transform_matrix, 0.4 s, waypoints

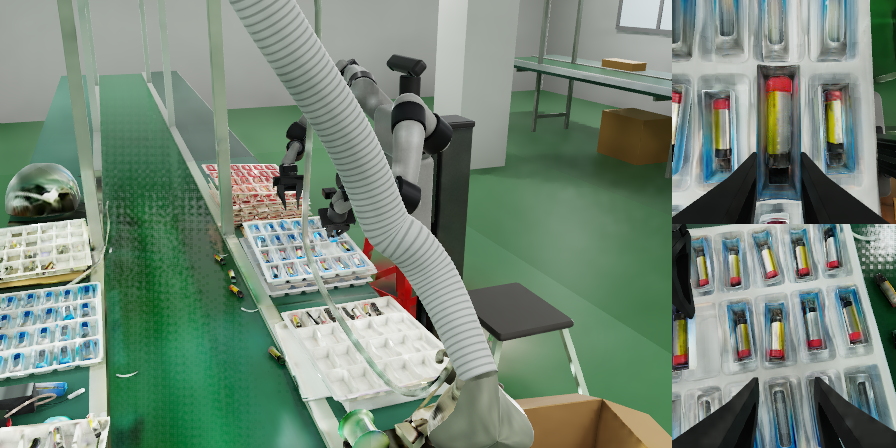R 290 -179 209, 10 61 -79, 98 -19 -2, 34. L 190 -78 140, -4 -52 -85, -100 6 1, 25. Camera 819 1706 864, -32 -88 -34, -94 34 0
right matrix: 0.161 0.982 0.096 0.290 0.769 -0.186 0.612 -0.179 0.619 -0.024 -0.785 0.209; gripper: 0.034
left matrix: -0.048 -0.998 -0.038 0.190 -0.852 0.061 -0.521 -0.078 0.522 0.007 -0.853 0.140; gripper: 0.025

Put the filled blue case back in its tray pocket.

right matrix: 0.160 0.982 0.102 0.290 0.770 -0.189 0.609 -0.180 0.618 -0.019 -0.786 0.209; gripper: 0.035
left matrix: -0.045 -0.998 -0.039 0.190 -0.849 0.059 -0.526 -0.078 0.527 0.010 -0.850 0.126; gripper: 0.000
